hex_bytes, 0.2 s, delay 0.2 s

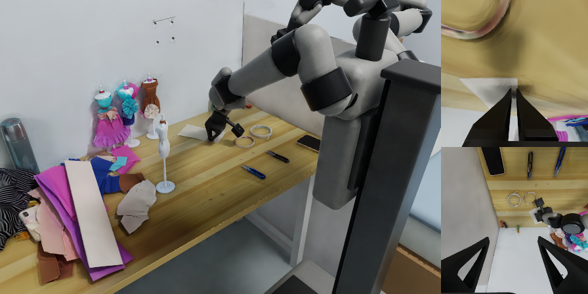R 224 422 1235, -19 95 23, -78 0 -63, 89. L -40 758 1242, -29 95 12, -37 0 -93, 8. Camera 772, 0 54 84, 100 0 0

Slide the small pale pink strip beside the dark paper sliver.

80080080080080080001C7FD8007C97F97F8803FFF
